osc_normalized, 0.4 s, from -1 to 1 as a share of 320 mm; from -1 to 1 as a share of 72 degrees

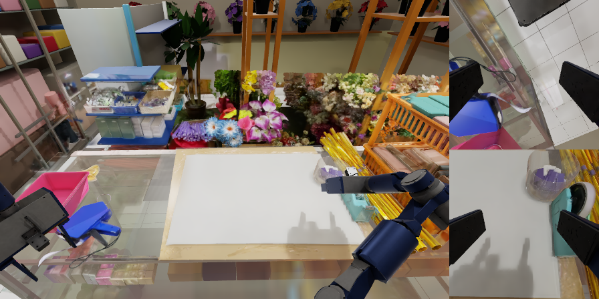R 617 -362 137, 67 0 -75, 0 -100 0, 86. L 388 450 123, -7 -11 -99, -88 48 1, 86. Base. Camera 111 1 659, 81 2 -58, 1 -100 -2

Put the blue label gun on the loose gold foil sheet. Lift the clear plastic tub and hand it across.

[0.000, 0.000, 0.000, 0.000, 0.000, 0.000, -1.00, 0.000, 0.000, 0.000, 0.000, 0.000, 0.000, -1.00, 0.062, -0.008, 0.001]
